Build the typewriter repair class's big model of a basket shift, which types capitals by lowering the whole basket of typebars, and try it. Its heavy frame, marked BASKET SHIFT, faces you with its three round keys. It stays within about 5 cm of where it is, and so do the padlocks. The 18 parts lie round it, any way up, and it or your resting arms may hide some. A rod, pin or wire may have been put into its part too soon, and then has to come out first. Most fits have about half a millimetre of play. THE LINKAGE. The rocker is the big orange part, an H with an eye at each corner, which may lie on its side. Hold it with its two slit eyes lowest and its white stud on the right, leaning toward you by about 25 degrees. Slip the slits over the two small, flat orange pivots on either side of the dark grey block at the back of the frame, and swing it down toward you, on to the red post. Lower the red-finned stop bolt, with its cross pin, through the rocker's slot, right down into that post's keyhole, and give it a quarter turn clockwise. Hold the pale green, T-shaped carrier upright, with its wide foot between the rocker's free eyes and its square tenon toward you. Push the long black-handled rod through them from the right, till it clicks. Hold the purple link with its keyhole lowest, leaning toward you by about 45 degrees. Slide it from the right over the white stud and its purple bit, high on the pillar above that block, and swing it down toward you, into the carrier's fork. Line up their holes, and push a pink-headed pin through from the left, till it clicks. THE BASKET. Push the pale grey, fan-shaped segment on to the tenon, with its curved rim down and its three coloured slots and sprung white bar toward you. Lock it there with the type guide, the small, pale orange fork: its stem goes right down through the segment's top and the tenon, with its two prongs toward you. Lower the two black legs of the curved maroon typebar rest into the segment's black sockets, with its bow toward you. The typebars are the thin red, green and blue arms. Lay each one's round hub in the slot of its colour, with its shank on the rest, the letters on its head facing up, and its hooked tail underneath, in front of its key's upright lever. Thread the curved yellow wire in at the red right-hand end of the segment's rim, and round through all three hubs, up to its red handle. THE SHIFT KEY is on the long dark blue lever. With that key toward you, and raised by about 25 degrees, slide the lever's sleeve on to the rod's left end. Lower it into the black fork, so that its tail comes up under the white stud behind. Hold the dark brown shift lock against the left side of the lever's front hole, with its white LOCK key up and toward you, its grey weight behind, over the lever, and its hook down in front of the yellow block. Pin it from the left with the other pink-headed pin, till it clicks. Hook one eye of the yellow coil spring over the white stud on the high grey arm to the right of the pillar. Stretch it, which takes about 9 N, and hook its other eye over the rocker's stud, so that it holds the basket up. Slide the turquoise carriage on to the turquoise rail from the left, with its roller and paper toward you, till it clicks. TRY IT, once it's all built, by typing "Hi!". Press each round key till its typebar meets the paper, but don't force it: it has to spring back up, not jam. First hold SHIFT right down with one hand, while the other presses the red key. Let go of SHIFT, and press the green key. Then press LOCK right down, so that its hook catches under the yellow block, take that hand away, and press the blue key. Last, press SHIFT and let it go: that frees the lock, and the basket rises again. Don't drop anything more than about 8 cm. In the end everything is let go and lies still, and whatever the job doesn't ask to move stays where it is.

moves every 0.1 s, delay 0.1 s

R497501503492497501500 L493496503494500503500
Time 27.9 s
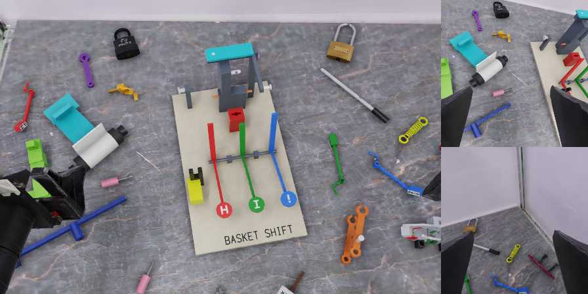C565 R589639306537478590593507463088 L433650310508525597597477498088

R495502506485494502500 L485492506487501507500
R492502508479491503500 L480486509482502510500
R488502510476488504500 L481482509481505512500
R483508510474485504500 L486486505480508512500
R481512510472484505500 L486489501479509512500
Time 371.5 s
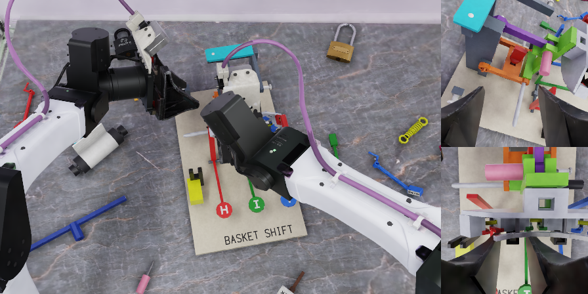C565 R502684339486570570598501519027 L482676359590530532541469414060

R501499498
R500498499
R500497499
R500497499
R500497500
R501497500
hold
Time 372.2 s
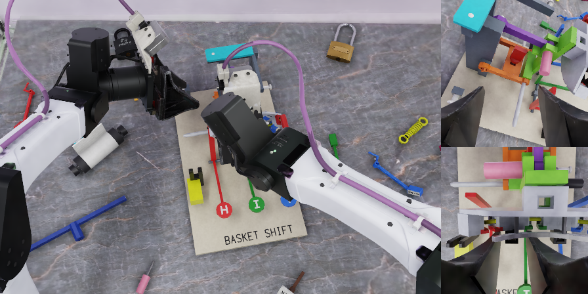C565 R503684339486570570598501519027 L482676359590530532541469414060

hold
hold
hold
hold
R500496495 L492504504498493501488
R500491489 L483509507496485502488
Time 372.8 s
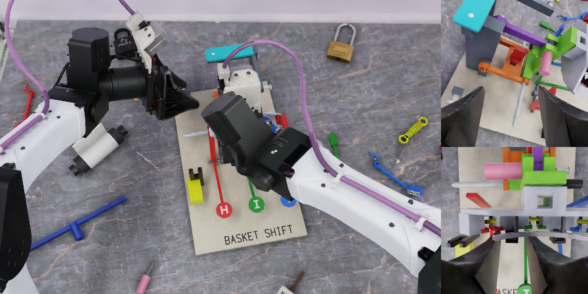C565 R503684338486570570598501519027 L482677359590530532541469414057

R504482482499501501500 L476513511495478503483
R508475476499502502500 L471508516496474503491
R517473479498506508516 L471497521499472503494
R526475485497510514516 L470490523501471503500
R532485490496512518524 L470490524502470504500
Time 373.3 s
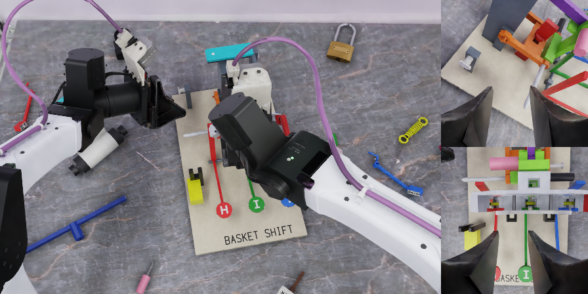C565 R506672333483567572598508516042 L473688360578541548562462431040

R533492492494513520514 L469493523501470504500
R530498493494512521513 L468496523500469504500
R524499493495511523505 L466496523500469503500
R521501494496510525500 L465496523500469503500
R520502496498510526500 L465496523500469503500
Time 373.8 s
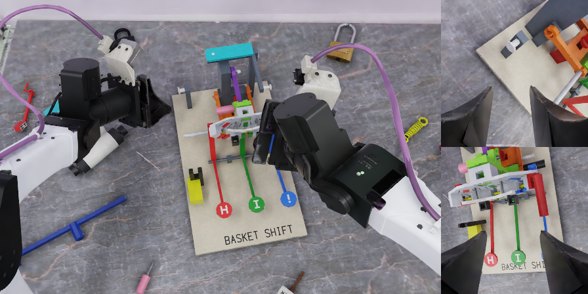C565 R522669329480565573595531498059 L463695364557550565582464456040

R519505497499509527500 L465495523501469504500
R517508498500508527500 L466495522501469504500
R508507500500505521500 L473493518502475503500
R497502503500501515500 L475494517501477502500
R489498505500498509500 L478496515501478502500
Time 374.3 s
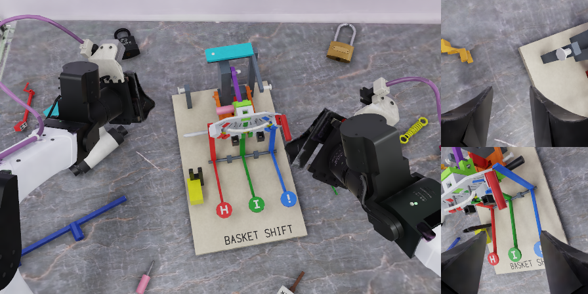C565 R533671327476560576583553484059 L453698369534556575593468482040

R489500505500497506500 L481497514501479502500
R490503503499498504500 L482498513500481502500
R492503503499498503500 L485499512500484501500
R492504503499498502500 L486500511500485501500
R494505503 L488498512501486501500
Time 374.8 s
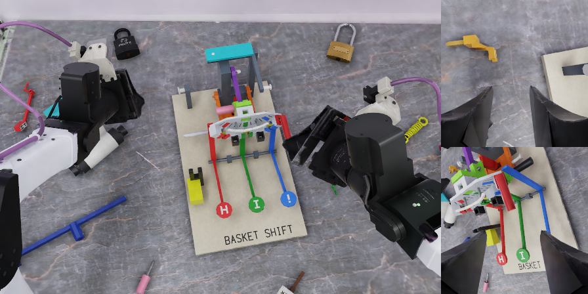C565 R530670328472558577581557486059 L447700370519559578596471498040

R495505502 L489495513501487501500
R498503501 L489494514502487501500
L491492514502489501500
L494489513503491500500
L496487512504493500500
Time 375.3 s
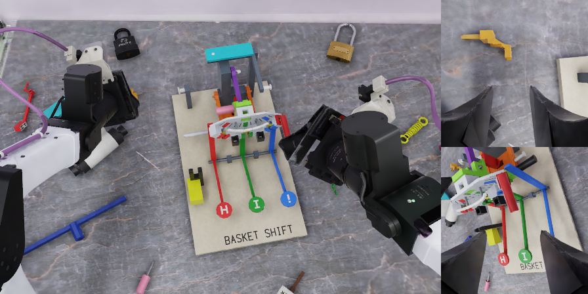C565 R529671328471559576581557487059 L444703371511562578596473508040

L497486512504494500500
L498486512505495500500
L499486512505495499500
L500487511504496499500
L501490508503498499500
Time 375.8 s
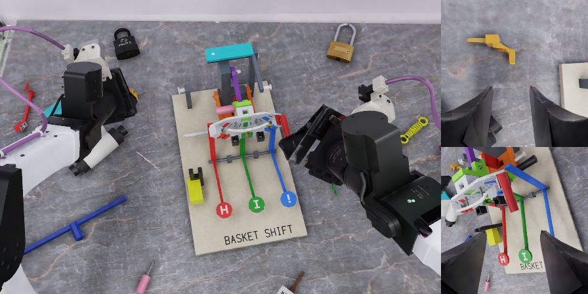C565 R529671328471559576581557487059 L443701373508561579596473511040

L501494505
L502499501
L502501500
L502501500
L502501500
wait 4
L499502502
L498504504
L497506504
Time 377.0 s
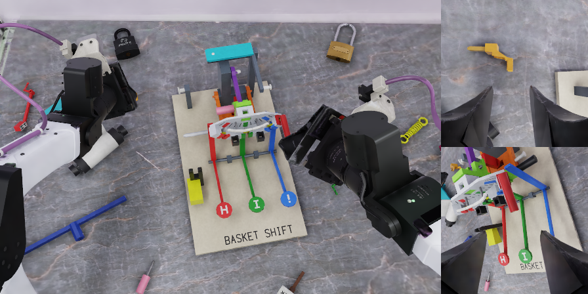C565 R529671328471559576581557487059 L443700374507559580595472512040

L497506505
L498504507
L498502507
L498502508502501500500
L498503507
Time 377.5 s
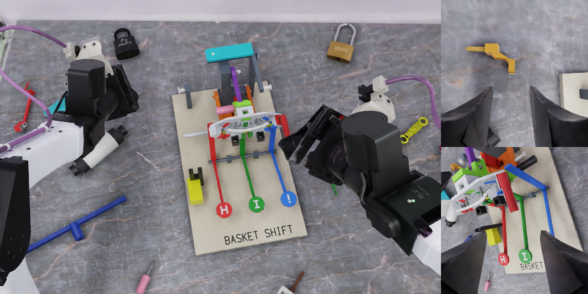C565 R529671328471559576581557487059 L443704375507560580595472512040

L497502507
L498503507
L498503507
L499502507
L499503507501502501500
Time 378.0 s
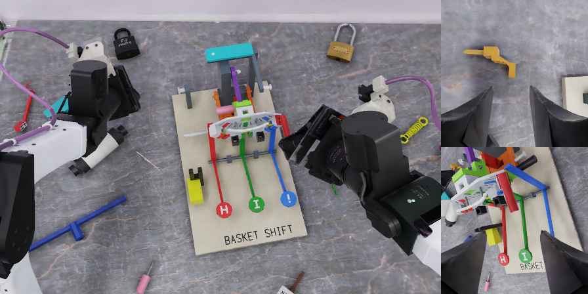C565 R529671328471559576581557487059 L444706377507560580595472512040

L498503508
L498501507
L498502507
L498502508
L498500507
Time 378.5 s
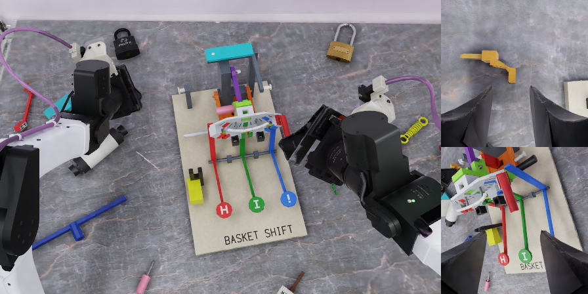C565 R529671328471559576581557487059 L444708379508560580595472512040

L498501508
L498502507
L498501507
L498502507
L498502507
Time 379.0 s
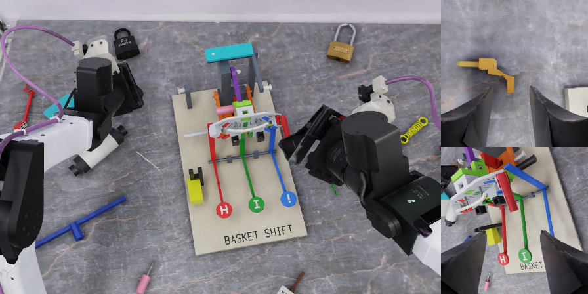C565 R529671328471559576581557487059 L444710381508559580595472511040

L498501507
L497500504
L497499502
L497498501
L497498502
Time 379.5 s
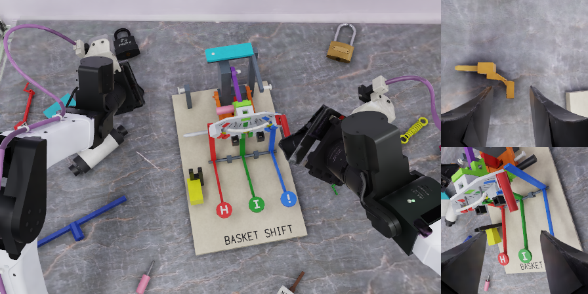C565 R529671328471559576581557487059 L445710382508559580595472511040

L497498501
L497498501
L497498501
L497498501
L497498501
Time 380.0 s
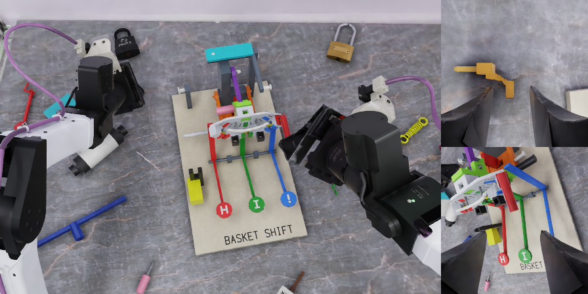C565 R529671328471559576581557487059 L445710382509559580596473509040

L498498501
L500498501
hold
hold
hold
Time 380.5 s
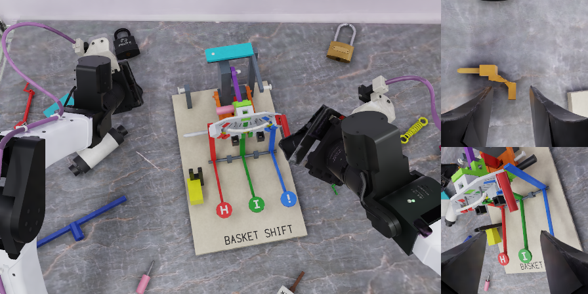C565 R529671328471559576581557487059 L444710383509559580596473509040

hold
L500499500501500500460
L500499500501500500460
L500490499501500500474
L500482499500500500493
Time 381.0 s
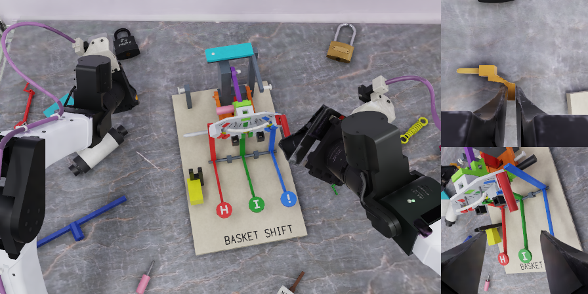C565 R529671328471559576581557487059 L444710383509559581596473509008

L500473498500500500493
L500465498500500500493
L500466499
L500473499
L500485497
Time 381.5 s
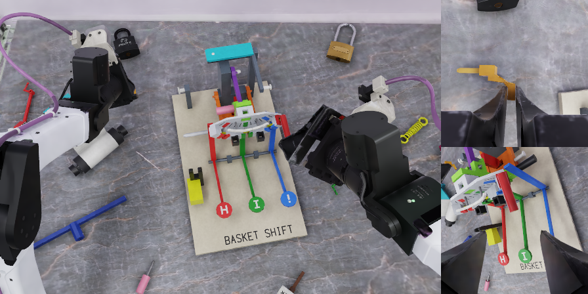C565 R529671328471559576581557487059 L444702384509558581596473509008

L500494495
L500495495
L500493497
L500492498
L500493500
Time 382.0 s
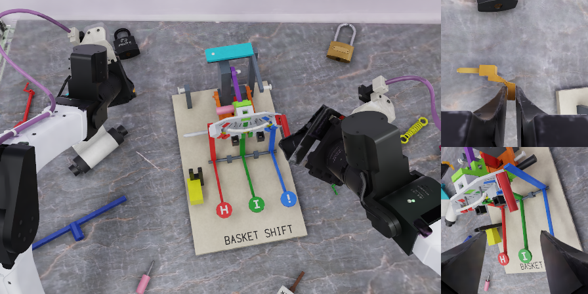C565 R529671328471559576581557487059 L444702383509559580596473509008

L500497500
hold
L500504500
L500504500
L500503500
L500503500
L500503500
L500503500
L500503500
L500503500
L500503500
L500503500
L500503500
L500503500
L500503500
L500503500
L500503500
L511483492501500494493
L522464485501501488493
L531446477502500482493
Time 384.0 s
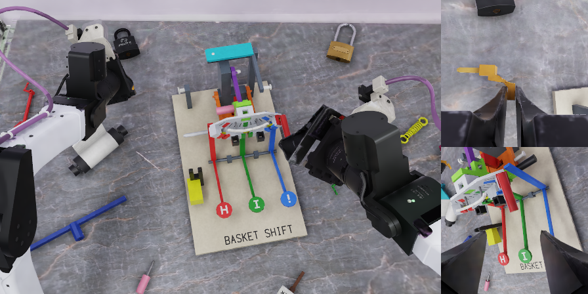C565 R529671328471559576581557487059 L444700382509559581595471510008

L538431471504501478493
L544426467504501474493
L545434464503501473493
L545446462500500471493
L545454460498500471493
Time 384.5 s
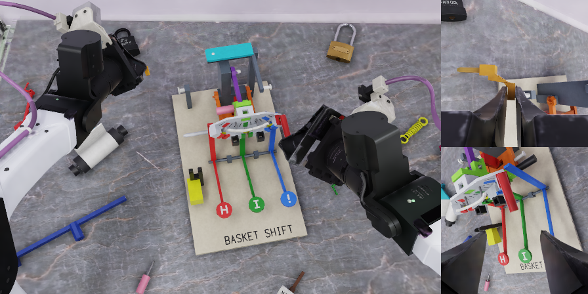C565 R529671328471559576581557487059 L458672374524546586584446506008

L545457460498500470493
L544457461500500470493
L544460462501500469493
L544460465502499468493
L542464469503499469493
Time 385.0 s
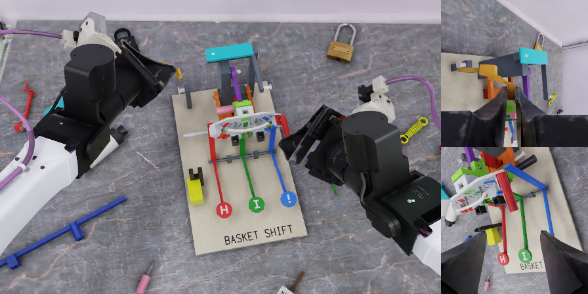C565 R529671328471559576581557487060 L475659360538536585562422505008

L538466472504498470493
L526472480504497475493
L525474480505496475493
L527474479506496474493
L522477481505496478493
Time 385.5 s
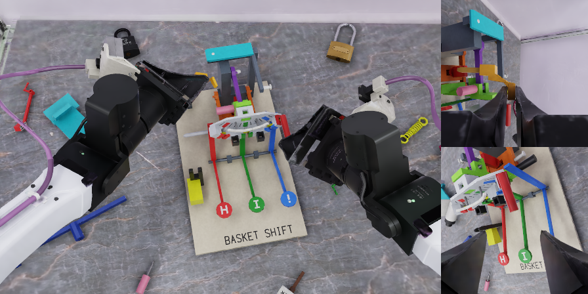C565 R529671328471559576581557487060 L489654351546523586539408504008

L525478479505497476493
L523478481506496475493
L518483484505496478493
L518488484505497480493
L514493490504496482493
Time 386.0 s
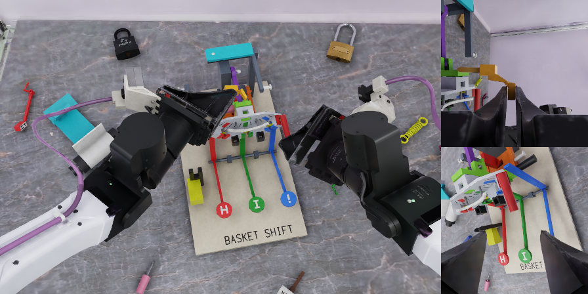C565 R529671328471559576581557487060 L499650343549508587517401499008

L512500491503496484493
L509502493501498488493
L505501495501498490493
L502500496502498491493
L503504495501498493493
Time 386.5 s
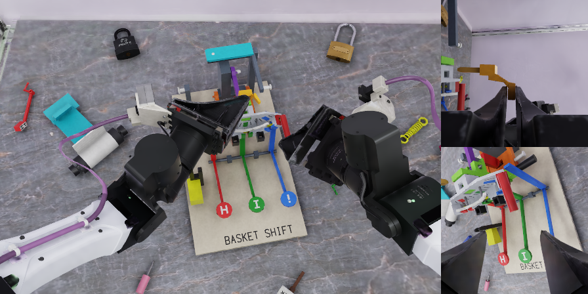C565 R529671328471559576581557487060 L503651341547499589504400497008

L502510496500499495493
L499510499500499497493
L497508500500499497493
L497508500
L497508500
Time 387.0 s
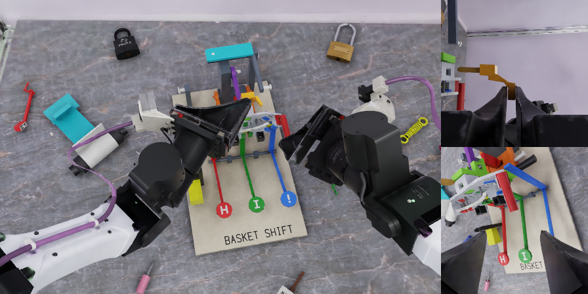C565 R529671328471559576581557487060 L504653341546497589501400496008

L498508500
L498506499
L498505499
L498505499
L498505499
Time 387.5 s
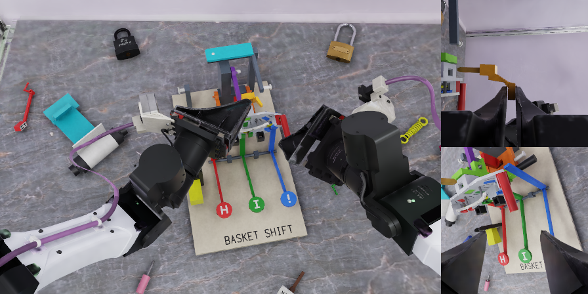C565 R529671328471559576581557487060 L504654341546497589500400496008

L499505499
L499503499
L499502500
hold
hold
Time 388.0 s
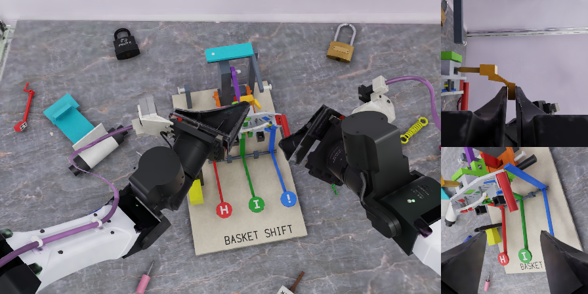C565 R529671328471559576581557487060 L503655340546497589500400497008

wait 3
L501502498
L503503497
L502502497
L502501498
L503500497
L503499497
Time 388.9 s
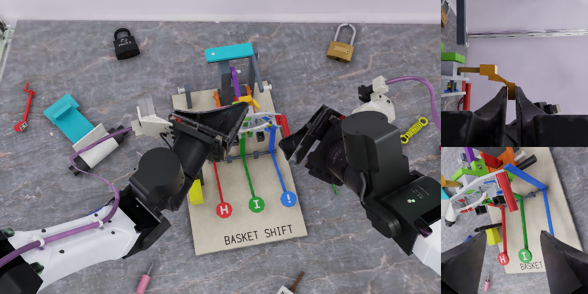C565 R529671328471559576581557487060 L503656341545497589500400497008

L503499497
L502500498
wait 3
L499501500
L498501502
L498501502
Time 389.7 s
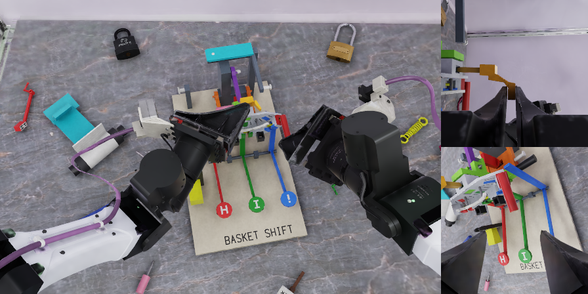C565 R529671328471559576581557487060 L503656340545497589500400497008

L498501502
L498502502
L498503502
L498504503
L498504503
L498505503
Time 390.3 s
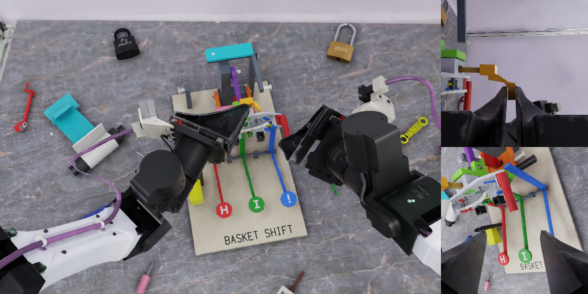C565 R529671328471559576581557487060 L503657340545497589500400497008

L498505502
L498503502
L499503502
L499503502
L499503502
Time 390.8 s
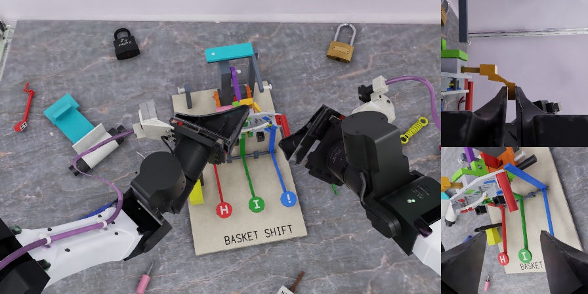C565 R529671328471559576581557487060 L503658340545496589499400496008

L498503502
L499503502
L500502500
L500502500
L500502500
L500502500
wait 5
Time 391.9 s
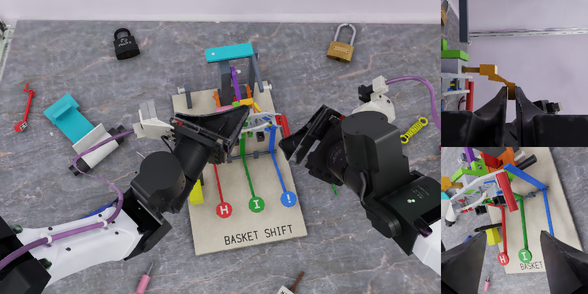C565 R529671328471559576581557487060 L503658340545497589499400497008

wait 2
L500503500
L500504500
L500505500
L500505500
L500506500
L500507500
L500508500
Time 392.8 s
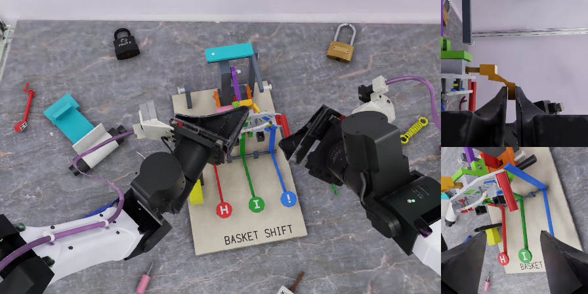C565 R529671328471559576581557487060 L503660340545497589500400497008

L500505500
L501502499
L501501500
L501501500
L500501499
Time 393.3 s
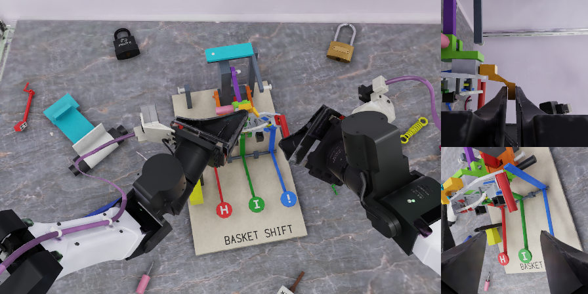C565 R529671328471559576581557487060 L503663341545499589501400498008

L498511501499500501493
L496525503495498505493
L500536498492500509493
L503548493489502513493
L504557491487503515493
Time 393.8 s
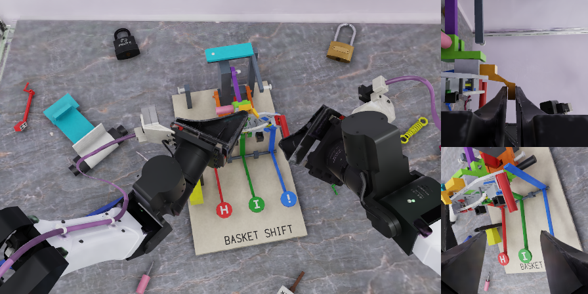C565 R529671328471559576581557487060 L503663340546498589500400497008

L504565489485504518493
L501571489483504519493
L499579488481504522493
L499578488481504522493
L499578488481503522493
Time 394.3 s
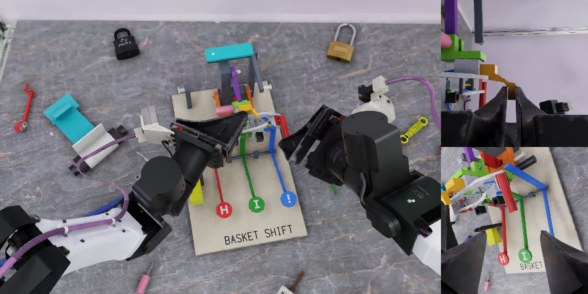C565 R529671328471559576581557487060 L503663340546497589499400497008

L499578488481503522493
L499578488481503522493
L499578488481503522493
L499578488481503522493
L499578488481503522493
L499578488481503522493
L499578488481503522493
L499578488481503522493
L499578488481503522493
L499578488481503522493
L499578488481503522493
L500500500500500500493
hold
L500502500
L502505499
L504506497499501502516
L505506496498502502516
L505506496498501502515
L503503498
L502500499
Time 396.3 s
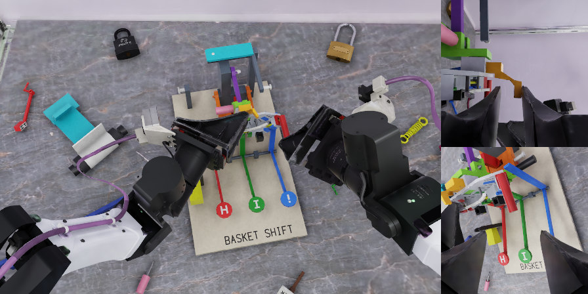C565 R529671328471559576581557487060 L503665340547499588501400498023

L502499499
L502499499
L502500499
L502499499
hold
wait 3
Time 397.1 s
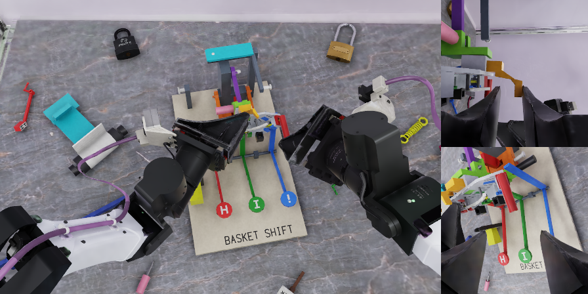C565 R529671328471559576581557487060 L504665340546499589501400498023

hold
R500502503506497505487 L499496497
R501504507511493510487 L497493494
R501506510516491514482 L492492485
R499500514521488516491 L487493476
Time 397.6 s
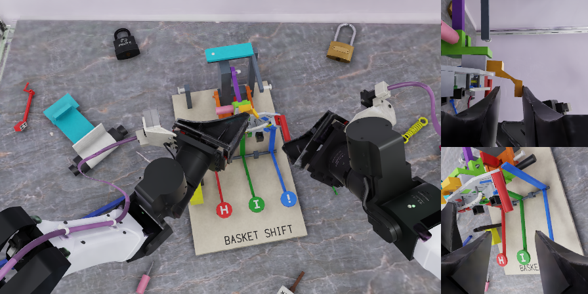C565 R532676328467555577578562489045 L504665339547500588502400499023

R493491516525486517494 L487502469499499501508
R490484517528484518500 L489510468498496502508
R490481514523487513500 L494519471495494504520
R490481509517490508500 L496525475494492505515
R490480504513492504500 L495522481494490505511
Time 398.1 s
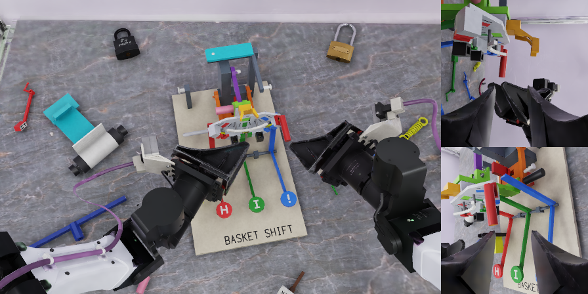C565 R532678333452533581566575508039 L504672325548509587509401505044

R493484502509495502500 L492513490496491502500
R496492501506496501500 L490511494497491501515
R497496500504497500500 L490510496497491501515
R498498500503498500500 L492510494497492501511
L494510493497493500500
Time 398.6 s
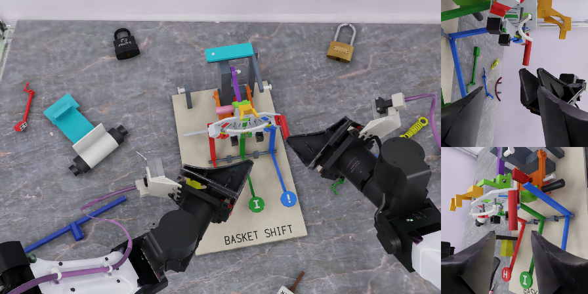C565 R530673334447525581563576518039 L504678319542516589515402510060

R501503500 L493509496497494500500
R501504500 L492509498497494500500
R501504500 L492510498497494500500
R501503500 L493510497497495500500
R501502500 L494510497497495500500
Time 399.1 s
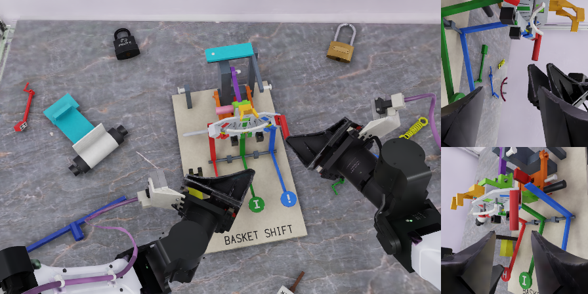C565 R530674334447525581563575518039 L505681317539519590517402513060

L494509498498495501500
L493507500498496500500
L493505502499496500500
L493503503499497499500
L494502503500497499500
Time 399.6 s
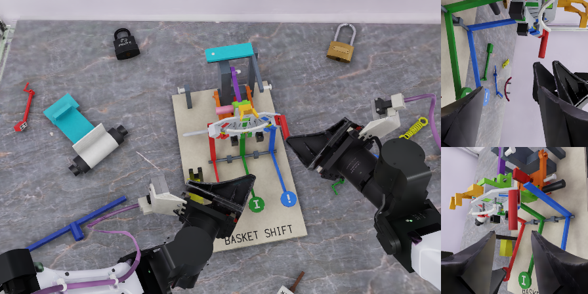C565 R530674334447525581563575518039 L505682315537521590518403515060

L494502503500497499500
L495501503500497498500
L496500503
L498498503
L499497502
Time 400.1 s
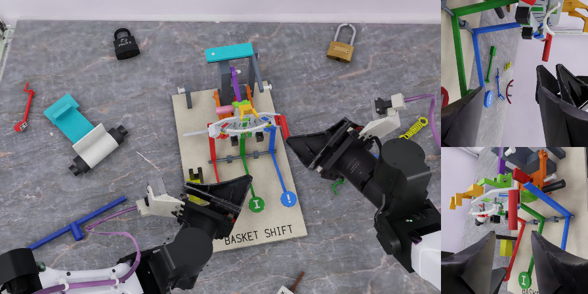C565 R530674334447525581563575518039 L503684316535522591518403516060

L500496501
L500498500
hold
hold
hold
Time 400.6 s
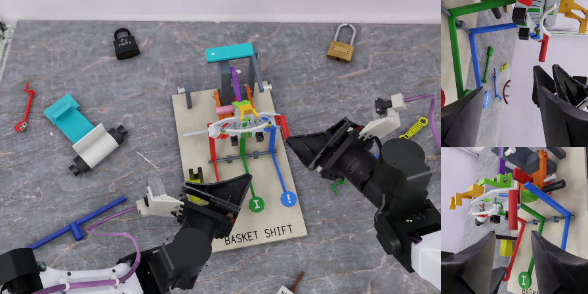C565 R530674334447525581563575518039 L503683316535520591516402516060

hold
R498501502
R495501504500499500500
R494501506
R493499508
R492494510504499501500
R492489511505500502500
